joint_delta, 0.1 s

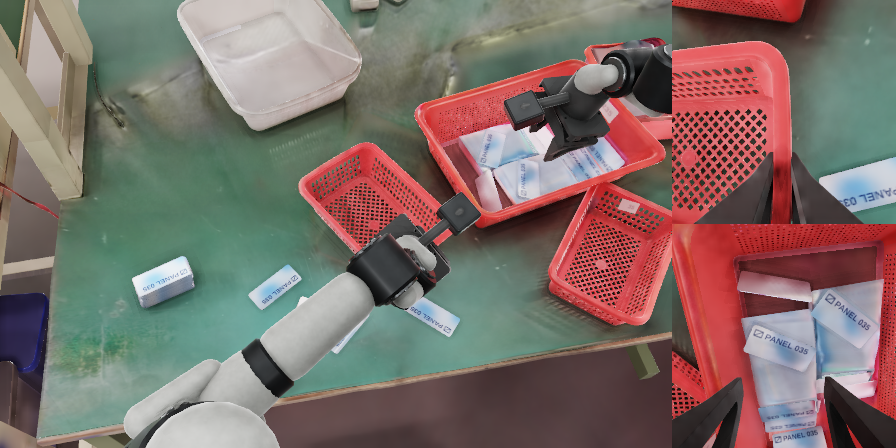R joints -48 52 -42 -79 -11 1 -73, 537 -302 153, 10 18 -98, 99 10 12, 51. L joints -17 20 -54 -118 6 68 -7, 415 -88 84, 42 -42 -80, -86 -46 -21, 10. Camera 24 112 850, 52 -9 -85, -17 -98 0

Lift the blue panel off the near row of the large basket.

R500500500500500500500501 L460592536388541520453490
